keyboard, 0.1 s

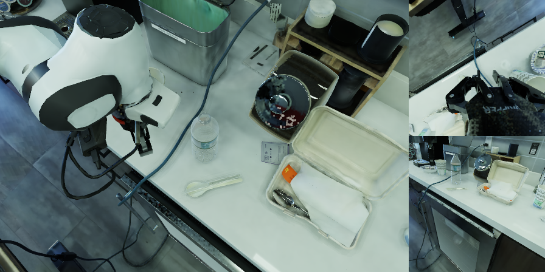R -143 614 299, -5 100 -1, -35 0 94, 42. Camera 752, 0 89 45, 100 1 0

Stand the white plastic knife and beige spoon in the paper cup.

> d8 s8
